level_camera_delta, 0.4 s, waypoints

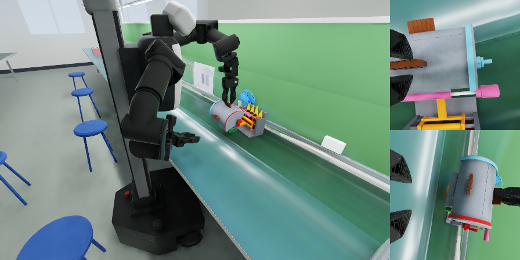R 7 549 846, 72 29 63, 67 -7 -74, 40. L 209 432 1043, 4 100 3, 96 -4 29, 23. Camera 647, 0 51 86, 100 0 0

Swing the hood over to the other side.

R500500499500501500501 L492501495504490488493
